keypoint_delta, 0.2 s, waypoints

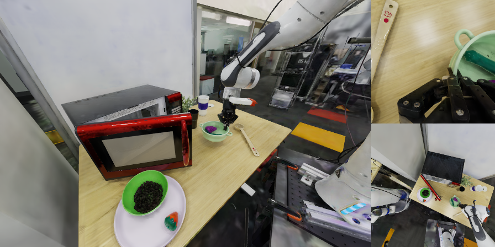R 233 403 573, -10 92 -38, -95 -20 -24, 6. Camera 502, -1 54 84, 100 1 0

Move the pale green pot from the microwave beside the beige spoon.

R555524498495501502505503506
